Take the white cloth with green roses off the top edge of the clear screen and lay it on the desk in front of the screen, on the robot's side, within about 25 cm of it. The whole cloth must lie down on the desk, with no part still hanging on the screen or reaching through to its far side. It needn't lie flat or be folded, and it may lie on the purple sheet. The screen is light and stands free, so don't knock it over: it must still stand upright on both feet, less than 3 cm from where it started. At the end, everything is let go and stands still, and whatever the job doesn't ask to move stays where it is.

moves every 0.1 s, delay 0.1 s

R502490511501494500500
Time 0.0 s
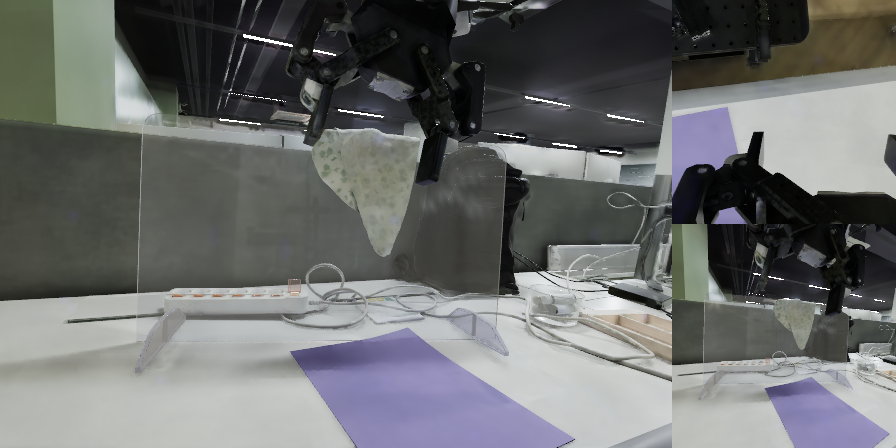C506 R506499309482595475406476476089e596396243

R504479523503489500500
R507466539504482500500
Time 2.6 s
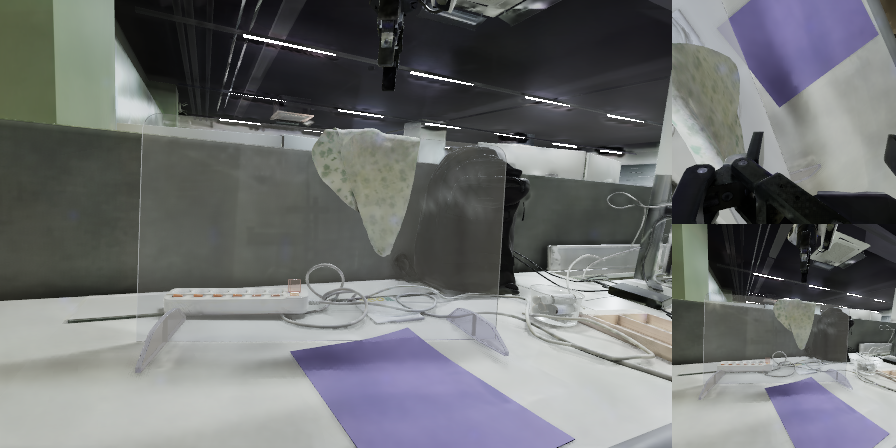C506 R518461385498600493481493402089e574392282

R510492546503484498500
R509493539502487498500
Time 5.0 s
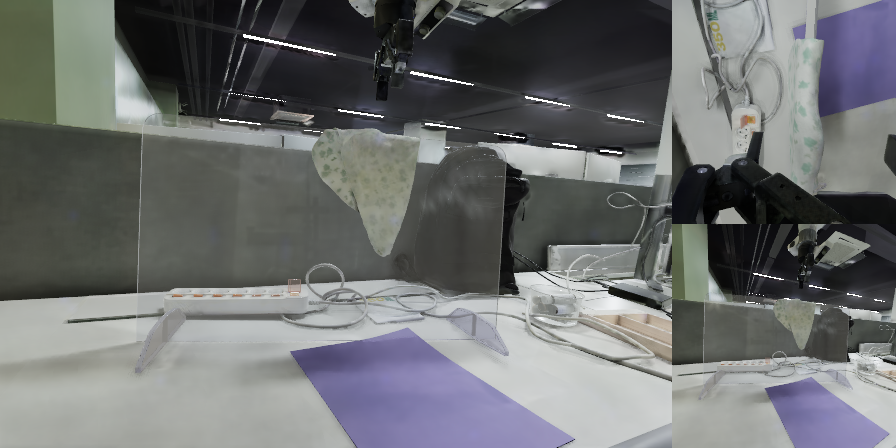C506 R523459413501600500516500401089e565398301

hold
hold
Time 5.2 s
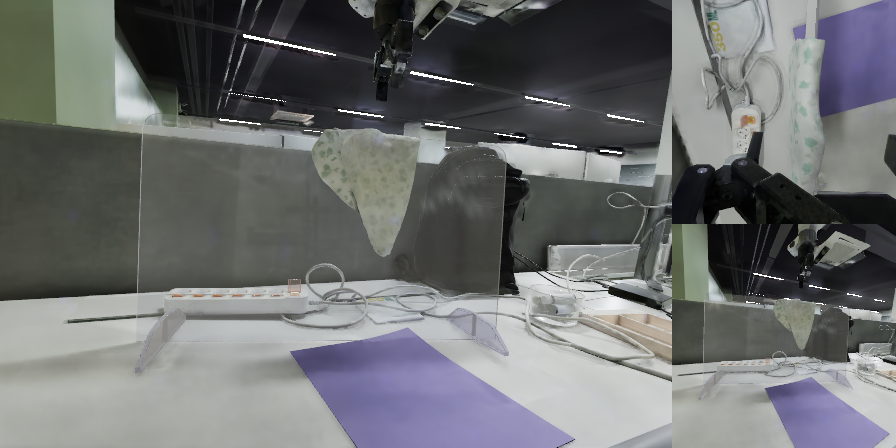C506 R523459413501600500516500401089e565398302

hold
R498512499
R496525499
R495539500500501500500
R494549500
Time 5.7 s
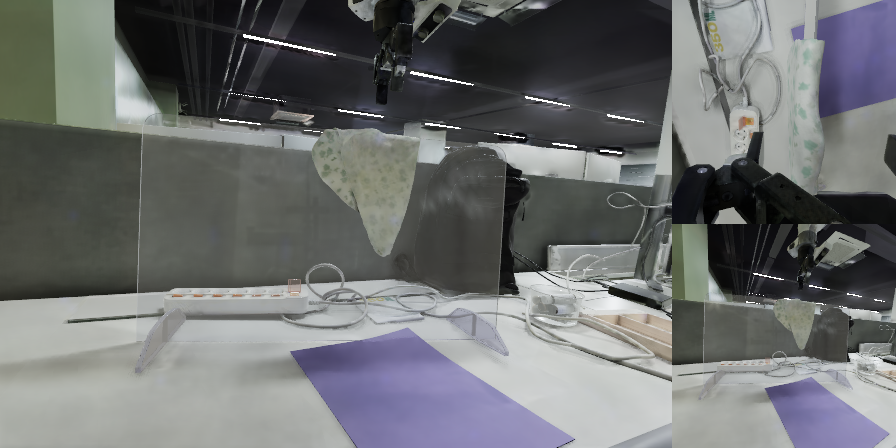C506 R523461413501600499516499401089e565399302

R494541500
R495535498502501501493
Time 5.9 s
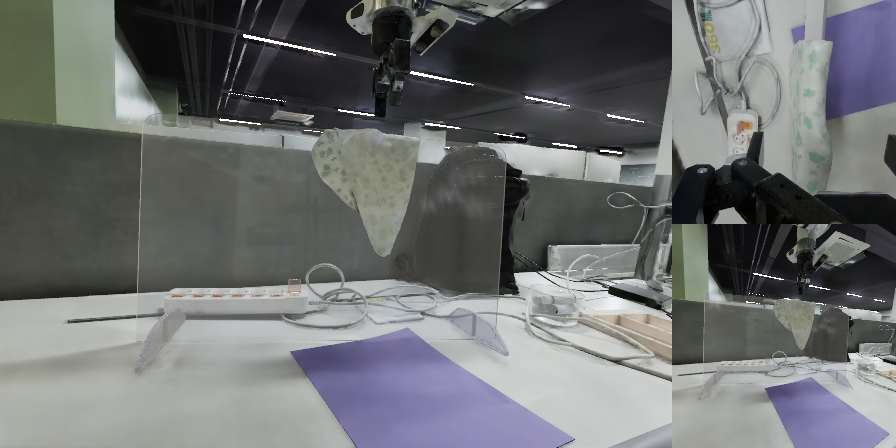C506 R523470414502600498516498401089e564399303

R495528497502501502493
R496520497503501502493
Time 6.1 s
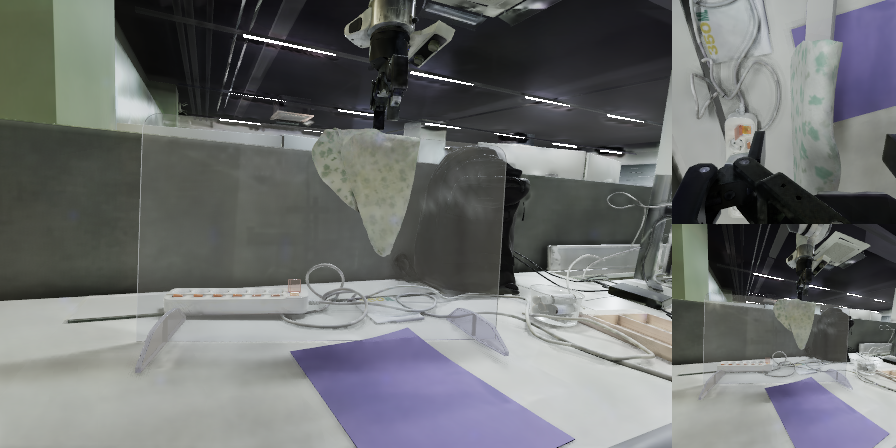C506 R523473414502600498516498401084e564399303

R496515496502501502500
R495509496502501502460
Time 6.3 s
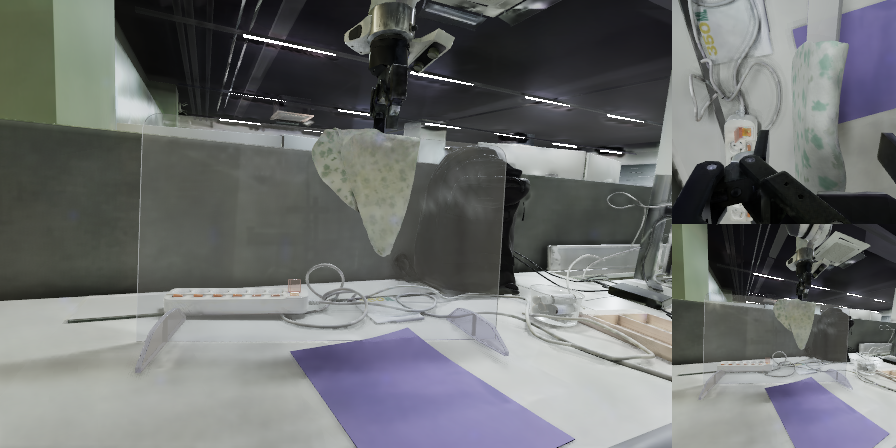C506 R523476414502600498515498401081e564399303

R495505496502501502460
R495503497502501502460
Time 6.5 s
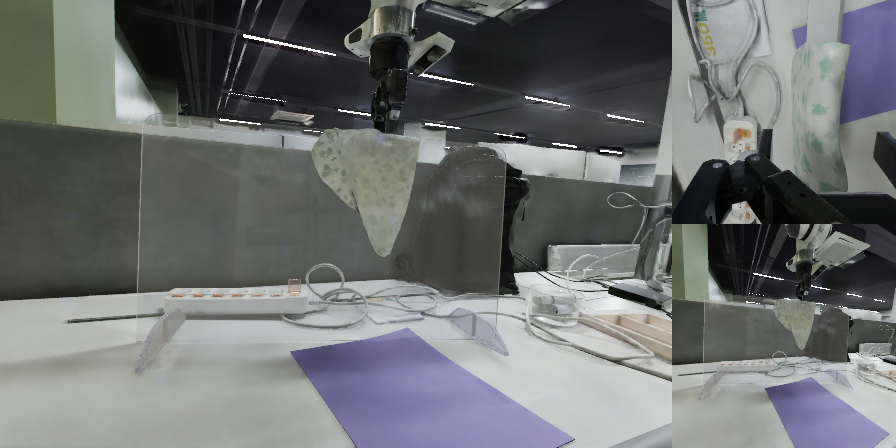C506 R523477414502600498515498401072e564399303

R495502497502501502460
R495502496502501502460
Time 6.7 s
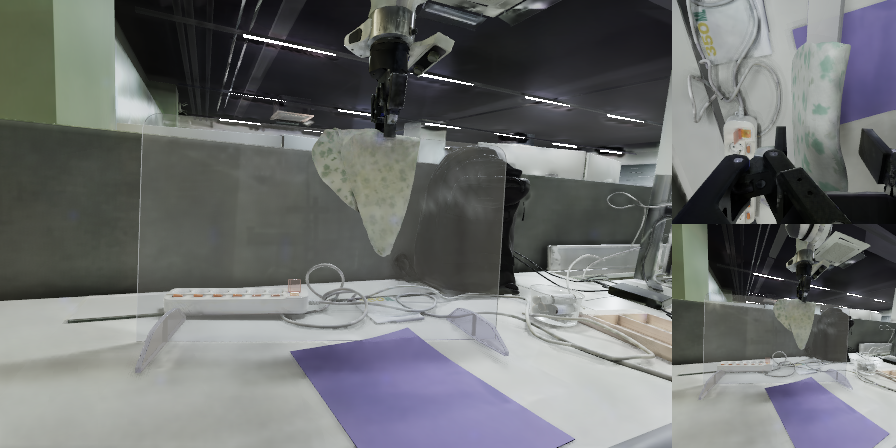C506 R523477414502600498515498401054e564399303

R496502495502501502460
R497501495501502501461
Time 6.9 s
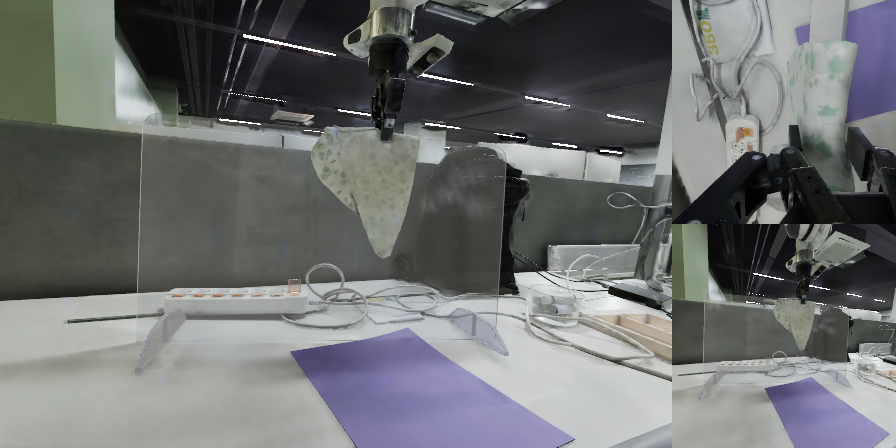C506 R523478414502600499516499401036e564399303

R498499497501502501470
R497500500501502501475
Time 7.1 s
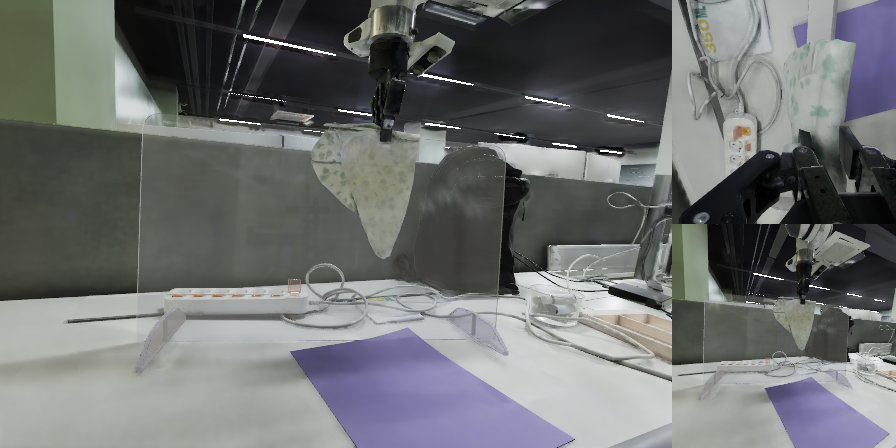C506 R523478413501600499516499401026e564399302

R498500502501501500475
R498500502500501500475
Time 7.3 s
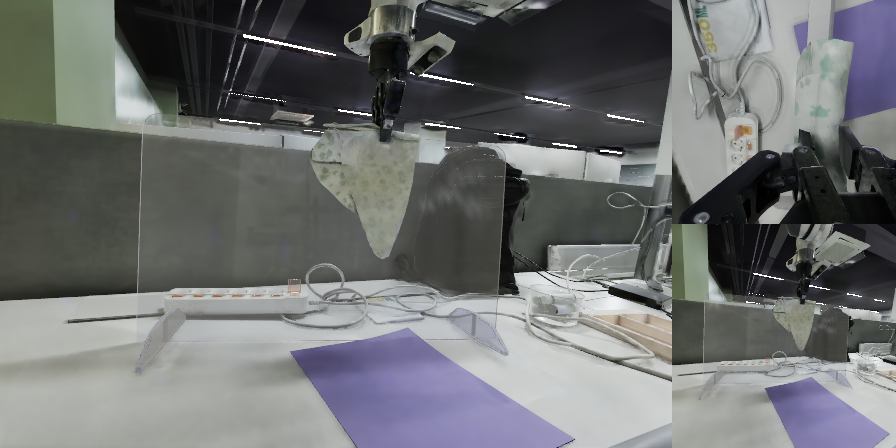C506 R522478413501600500515500401026e565398301

R499500502
R499500502
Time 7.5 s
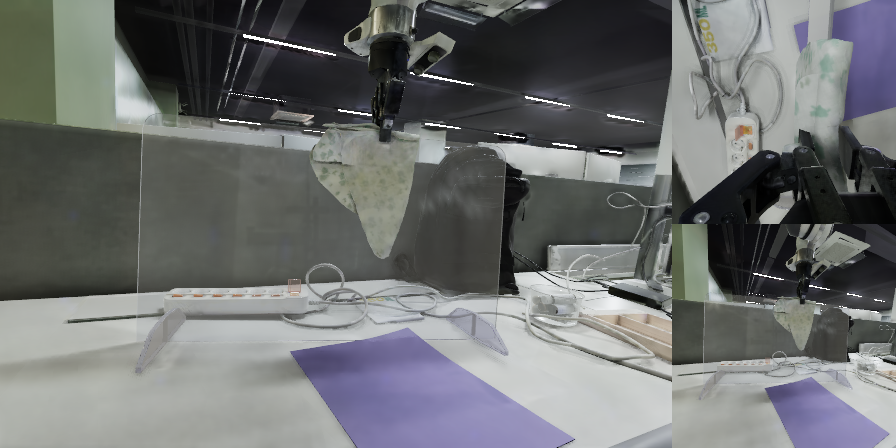C506 R522478413501600500515500401026e565398301

R499500502
R499500502
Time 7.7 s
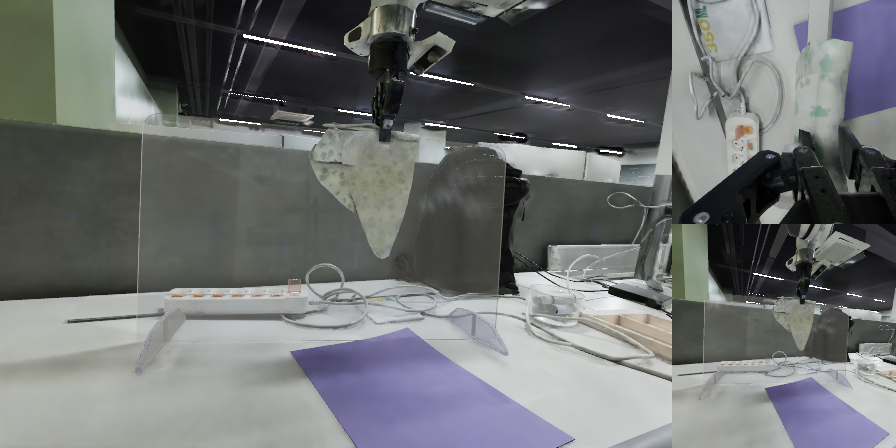C506 R522478413501600500514500401026e565398301

R499491502
R499482502
R499473502
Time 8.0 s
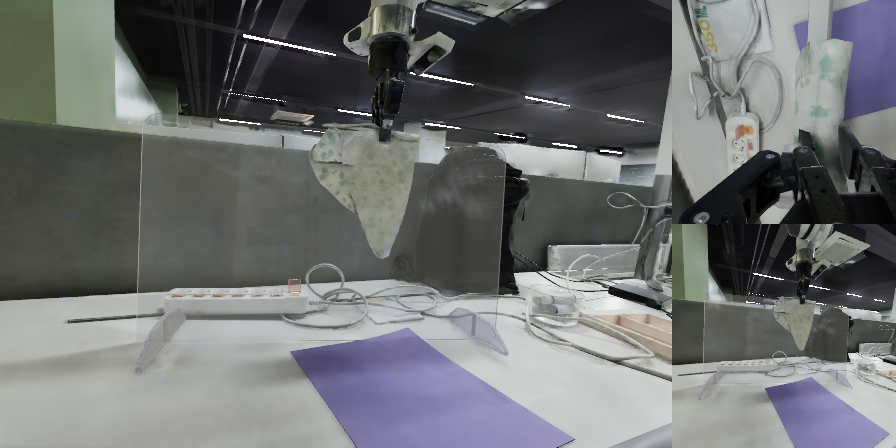C506 R522478413501600500514500401026e565398301

R500466501
R501471500
